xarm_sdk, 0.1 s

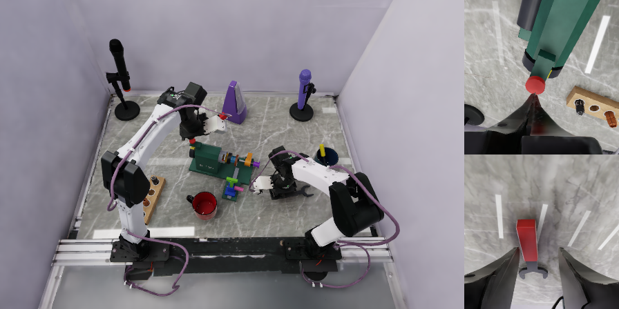R 224 -231 33, 1 7 -100, 98 19 2, 47. L 363 128 205, 18 -23 -96, -98 -8 -17, 0. Camera -165 17 978, 51 -4 -86, -2 -100 3
right.set_servo_cartesian([223.9, -230.6, 33.4, 178.7, -3.6, 101.2])
right.set_gripper_position(453)
left.set_servo_cartesian([363.1, 128.2, 205.2, -170.1, -14.1, -87.9])
left.set_gripper_position(0)

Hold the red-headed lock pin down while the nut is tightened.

right.set_servo_cartesian([214.8, -235.1, 15.5, 180.3, -3.0, 100.7])
right.set_gripper_position(440)
left.set_servo_cartesian([363.0, 128.1, 205.2, -170.1, -14.1, -87.9])
